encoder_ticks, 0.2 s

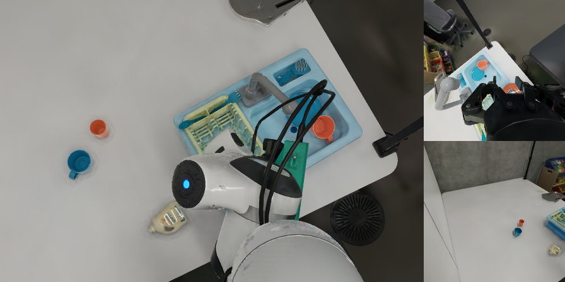R joints -6 5 -19 -152 -72 146 -9, 349 -251 220, -9 -57 -81, -79 53 -29, 57. Camera 284 -49 1097, 22 -11 -97, -45 -89 0
1976,2110,1836,323,1229,3706,1943,57

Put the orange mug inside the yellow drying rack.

1919,2132,1805,354,1367,3791,1854,56
